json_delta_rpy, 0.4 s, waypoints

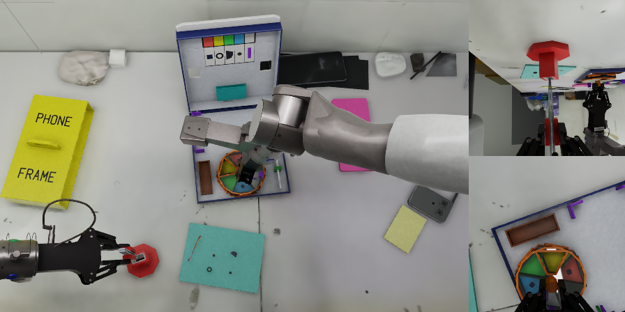R 419 -22 39, 5 20 -98, 97 -23 0, 15. L 237 187 117, 10 -85 -52, 99 12 0, 18. Camera 149 -1 863, 34 -1 -94, 0 -100 1

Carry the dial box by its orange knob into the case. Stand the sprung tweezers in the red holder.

{"right": {"position": {"x": -0.9, "y": 0.3, "z": -1.3}, "rotation": {"roll": 0.4, "pitch": 0.4, "yaw": 0.1}, "grip": 0.48}, "left": {"position": {"x": 0.1, "y": 0.0, "z": -6.8}, "rotation": {"roll": -0.1, "pitch": 0.0, "yaw": 0.0}, "grip": 0.00}}
